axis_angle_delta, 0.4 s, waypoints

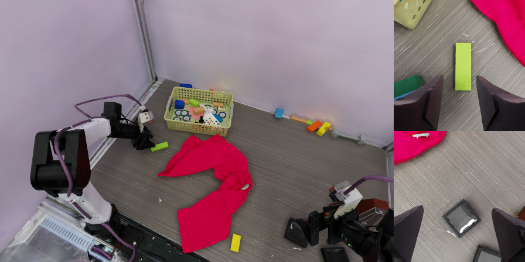R 259 -250 179, 57 59 -58, 71 -70 -1, 89. L 353 350 63, 56 -60 -57, -72 -70 3, 44. Camera -12 -10 803, 53 23 -82, 40 -92 0

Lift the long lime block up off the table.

left position: -0.5 -0.1 -3.6; rotation: 0.37 -0.18 -0.91 1.0; gripper: 4.3
